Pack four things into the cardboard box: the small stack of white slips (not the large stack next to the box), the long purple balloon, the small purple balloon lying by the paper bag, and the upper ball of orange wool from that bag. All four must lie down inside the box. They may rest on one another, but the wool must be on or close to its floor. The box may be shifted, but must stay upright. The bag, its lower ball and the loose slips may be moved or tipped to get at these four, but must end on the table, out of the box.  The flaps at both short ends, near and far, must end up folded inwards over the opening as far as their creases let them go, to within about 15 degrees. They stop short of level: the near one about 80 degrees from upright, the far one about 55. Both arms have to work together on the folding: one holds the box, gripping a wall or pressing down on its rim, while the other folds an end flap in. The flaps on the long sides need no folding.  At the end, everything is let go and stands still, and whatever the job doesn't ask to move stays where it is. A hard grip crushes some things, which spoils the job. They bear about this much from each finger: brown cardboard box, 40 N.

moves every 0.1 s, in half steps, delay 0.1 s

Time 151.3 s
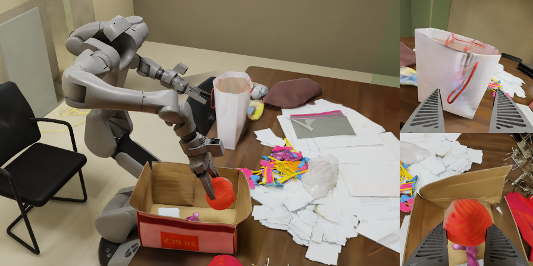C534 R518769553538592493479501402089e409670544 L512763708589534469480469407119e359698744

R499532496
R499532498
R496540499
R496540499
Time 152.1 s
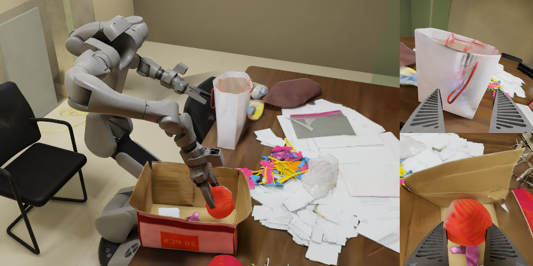C534 R519779552539592493479501402089e411672544 L512763708589534469480469407119e359698744

R495532498
R495530498
R495528498
R495526498
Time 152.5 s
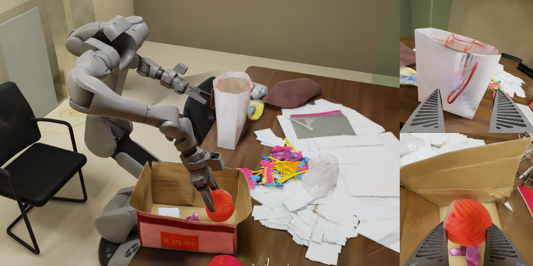C534 R519784553538592493479501402089e412674544 L512763708589534469480469407119e359698744

R494524496
R494520496
R495520498
R497518497
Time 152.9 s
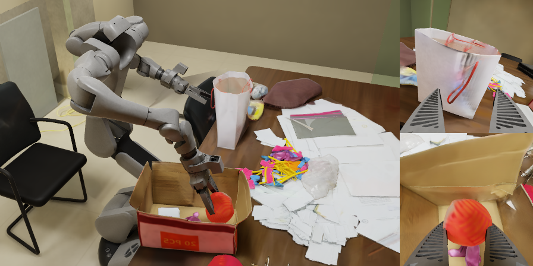C534 R518786553538592493479501402089e412674544 L512763708589534469480469407119e359698744

R495518498
R496518495
R495518498
R495518498
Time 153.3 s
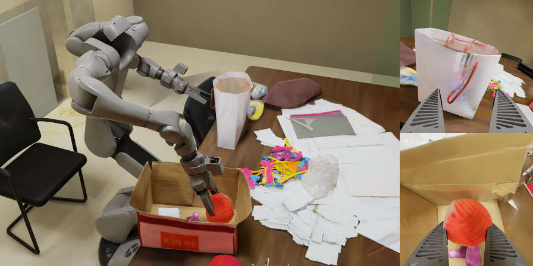C534 R518788553538592493479501402089e413675544 L512763708589534469480469407119e359698744

R495518498
R495520498
R496520495
R494518496
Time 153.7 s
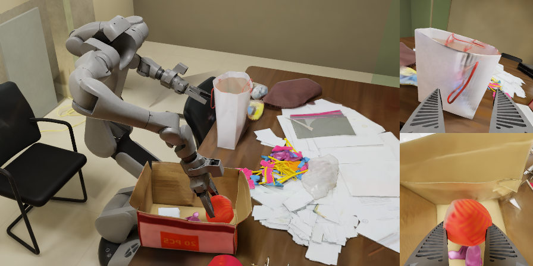C534 R519790553538592493479501402089e413676544 L512763708589534469480469407119e359698744

R495518498
R495514498
R495512498
R497508497
